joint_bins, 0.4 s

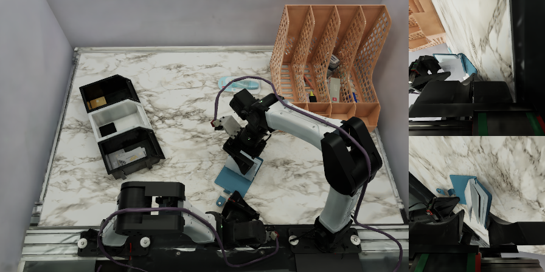R joints 37 104 73 -56 -17 -20, 225 -91 64, -13 29 -95, 81 -52 -28, 54. L joints -91 114 47 15 -47 47, 139 -64 11, 73 -43 -53, -45 29 -85, 0. Camera -170 43 955, 49 0 -87, -1 -100 0

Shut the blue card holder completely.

147 121 118 137 130 148 147 128 128 128 128 128 128 0
